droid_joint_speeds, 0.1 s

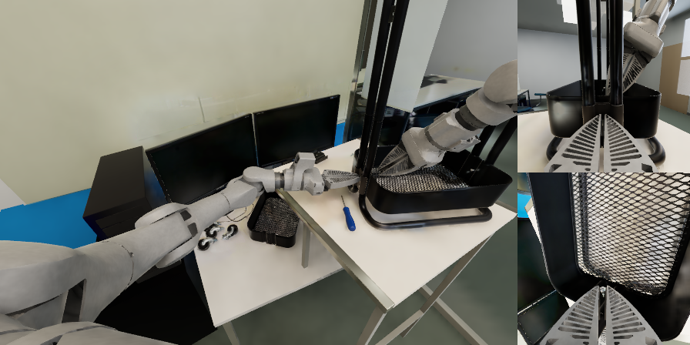R joints 90 -44 -164 -100 -135 -7 -27, 636 -203 144, 40 37 -84, -84 -21 -49, 9. L joints 6 23 55 -53 -46 -13 -54, 641 -127 107, 22 -97 -7, -98 -22 0, 3. Base. Head 13 36. Camera 46 35 548, 79 22 -58, 20 -98 -9

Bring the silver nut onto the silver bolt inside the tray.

[0.61, -0.75, -0.56, -0.58, -0.69, 0.02, 0.49, 0.95, 0.00, 0.00, 0.00, 0.00, 0.00, 0.00, 0.00, 0.97, 0.000, 0.000, 0.00, 0.00, 0.00]
